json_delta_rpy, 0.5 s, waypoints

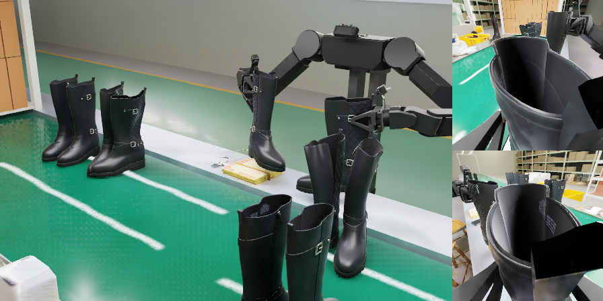R 501 -173 333, 53 84 -15, 84 -54 -1, 51. L 512 229 303, 32 -93 -15, -94 -33 0, 53. Base. Camera 1961 986 769, -69 -63 -34, -67 74 0

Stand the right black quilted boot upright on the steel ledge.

{"right": {"position": {"x": 0.0, "y": 0.1, "z": -0.2}, "grip": 0.08}, "left": {"position": {"x": 0.0, "y": -0.1, "z": -0.1}, "rotation": {"roll": 0.0, "pitch": 0.1, "yaw": 0.0}, "grip": 0.12}, "base": {"forward": -7.8, "left": 24.1, "turn_left": 0.0}}
